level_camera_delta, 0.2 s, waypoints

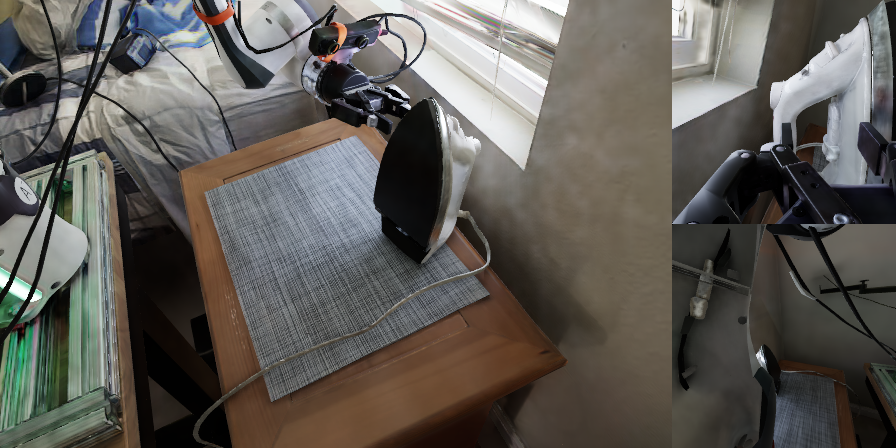R 48 398 560, 60 3 -80, -77 -24 -59, 52. Camera 538, -10 74 66, 99 13 0

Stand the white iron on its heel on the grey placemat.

R499500494499502500499
